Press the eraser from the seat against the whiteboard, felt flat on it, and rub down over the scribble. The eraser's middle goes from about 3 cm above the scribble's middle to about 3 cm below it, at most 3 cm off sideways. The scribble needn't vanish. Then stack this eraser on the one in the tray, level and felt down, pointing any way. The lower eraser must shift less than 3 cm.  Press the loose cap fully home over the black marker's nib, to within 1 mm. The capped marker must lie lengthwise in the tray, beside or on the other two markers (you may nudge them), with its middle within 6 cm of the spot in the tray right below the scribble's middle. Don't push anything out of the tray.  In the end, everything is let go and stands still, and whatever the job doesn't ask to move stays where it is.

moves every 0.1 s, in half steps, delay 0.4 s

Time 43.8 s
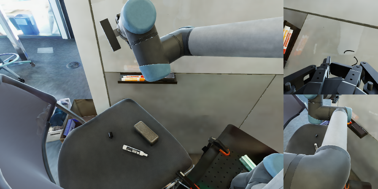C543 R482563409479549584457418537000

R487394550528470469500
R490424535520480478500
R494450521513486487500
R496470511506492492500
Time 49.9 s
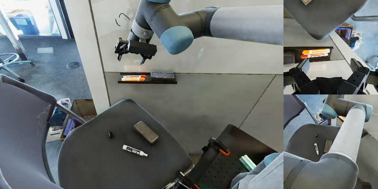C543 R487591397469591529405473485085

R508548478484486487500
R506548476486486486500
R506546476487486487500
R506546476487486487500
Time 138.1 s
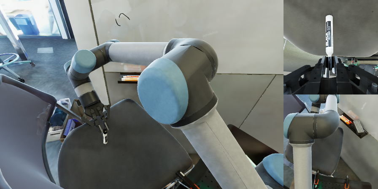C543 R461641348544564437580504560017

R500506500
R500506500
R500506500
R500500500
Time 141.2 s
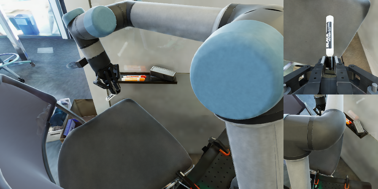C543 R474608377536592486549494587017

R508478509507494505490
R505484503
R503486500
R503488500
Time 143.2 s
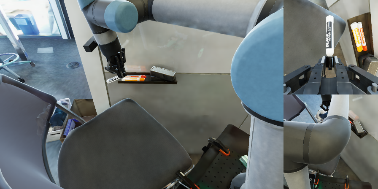C543 R479601391522597508535485593017

R529556601531468531490
R539550597536466530490
R546542589539466528490
R552534581540466524490
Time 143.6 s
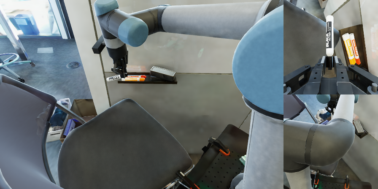C543 R480609401508598516528482594017

R556524573542468519490
R558516561543470517490
R558510551540472514490
R556504539537476511490
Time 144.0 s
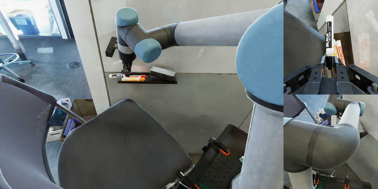C543 R484615413493595529518472594017

R548500530533480509490
R541498521528484505490
R530498514521488503490
R519498507514492501490
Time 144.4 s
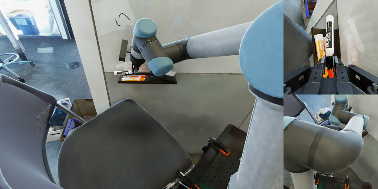C543 R491618421481588543509458590017

R511498504508496501490
R505498503
hold
hold
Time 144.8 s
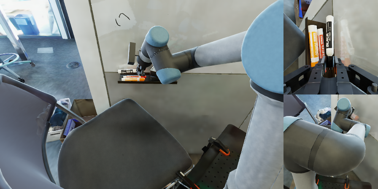C543 R496618424476582552504447585017

hold
hold
hold
R500506500
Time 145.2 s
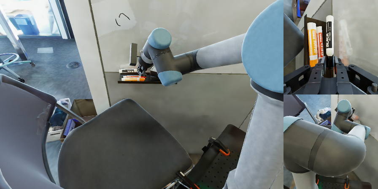C543 R497618424475580554503445584017

R500512503
R501520504
R499528506
R501532507
R501532507
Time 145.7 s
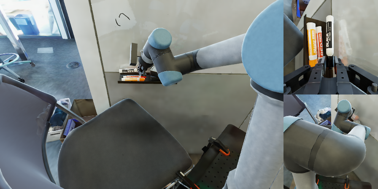C543 R497618425475580554503445583017

R501528504497500500514
R501522502497500500512
R501516502497500500512
R500512500500500500512
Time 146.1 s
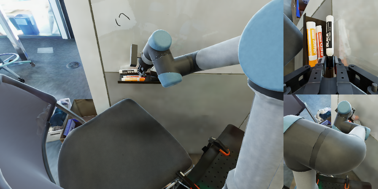C543 R497620425474580554503444583017

R500510500
R500510500
R500508500
R500506500
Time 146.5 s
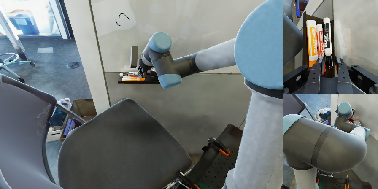C543 R497622426474580554503445583027

hold
hold
hold
hold
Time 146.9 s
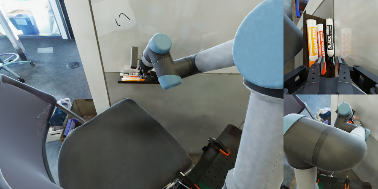C543 R497623426474580554503444583029

R502492496
R502484493
R506468485
R509450480
R513422469500500500514
R518396462500500500514
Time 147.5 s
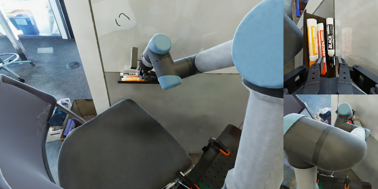C543 R497623426474580554503445583029

R518384459500500500531
R518378462500500500530
R513402471500500500518
R507430481501500502516
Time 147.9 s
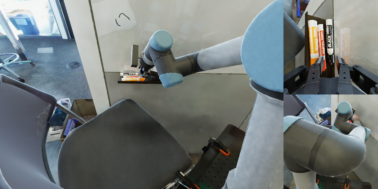C543 R498617423475580554503445583029

R504454489
R501472494
R500480497
R499484498
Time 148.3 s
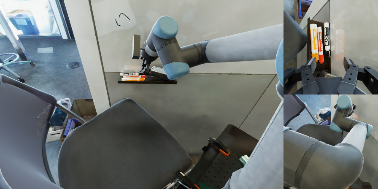C543 R500606419475581553503445584059

R498488501
R498492501
R498496501
hold
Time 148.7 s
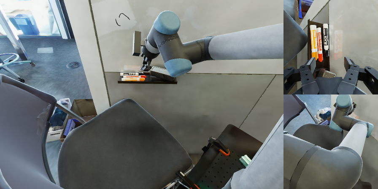C543 R501603418475581554503445584060

hold
hold
hold
hold
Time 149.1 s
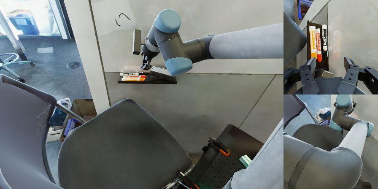C543 R501601418474580554503445583060

hold
hold
hold
hold
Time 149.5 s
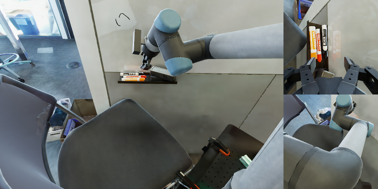C543 R501601418474580554503445583060

hold
hold
hold
hold
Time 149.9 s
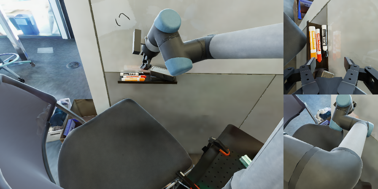C543 R501601418474580554503445583060

hold
hold
hold
hold
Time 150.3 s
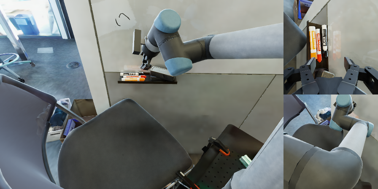C543 R501601418474580554503445583060

done
